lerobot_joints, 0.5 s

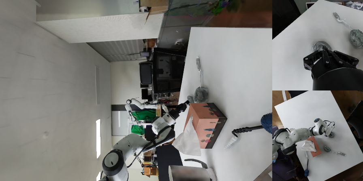R joints 8 65 -5 -79 -65 144 -61, 759 -33 35, 36 -56 -74, -84 -54 0, 0. Camera 97 -619 368, 82 57 7, 5 6 -100
{"j1.pos": 8.0, "j2.pos": 64.5, "j3.pos": -4.5, "j4.pos": -78.6, "j5.pos": -65.2, "j6.pos": 143.9, "j7.pos": -61.2, "grip.pos": 0}

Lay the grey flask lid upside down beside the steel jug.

{"j1.pos": 15.4, "j2.pos": 56.8, "j3.pos": -8.4, "j4.pos": -89.3, "j5.pos": -70.7, "j6.pos": 139.5, "j7.pos": -50.7, "grip.pos": 0}
